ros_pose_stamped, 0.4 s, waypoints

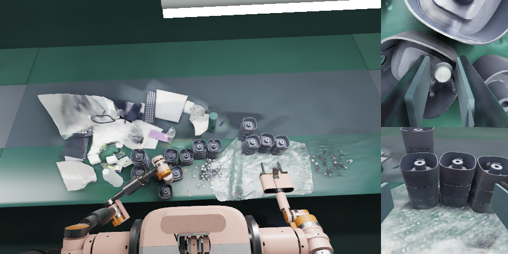R 376 -414 186, 94 1 -34, 2 -100 2, 78. L 366 164 61, -1 0 -100, -80 -60 0, 20. Camera 1 -5 1401, 45 1 -89, -3 -100 -2
right_pose: {position: {x: 0.3758, y: -0.4144, z: 0.1857}, orientation: {x: 0.817, y: 0.013, z: 0.576, w: 0.004}}
right_gripper: {position: 0.0780}
left_pose: {position: {x: 0.3657, y: 0.1639, z: 0.0614}, orientation: {x: -0.895, y: 0.446, z: 0.004, w: 0.000}}
left_gripper: {position: 0.0196}

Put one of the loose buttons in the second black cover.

right_pose: {position: {x: 0.3768, y: -0.4152, z: 0.1879}, orientation: {x: 0.817, y: 0.013, z: 0.577, w: 0.004}}
left_pose: {position: {x: 0.3655, y: 0.1644, z: 0.0585}, orientation: {x: -0.895, y: 0.447, z: 0.004, w: 0.001}}
left_gripper: {position: 0.0441}
